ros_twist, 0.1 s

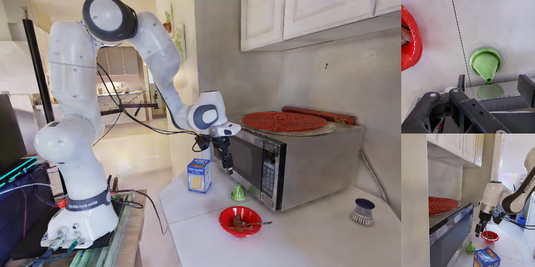R 509 138 150, 20 -2 -98, -4 100 -3, 67. Camera 287 -615 537, 14 95 -27, 99 -15 -4

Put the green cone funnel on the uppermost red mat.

twist: {linear: {x: 0.027, y: 0.008, z: -0.032}, angular: {x: 0.04, y: -0.03, z: -0.05}}
gripper: {position: 0.066}
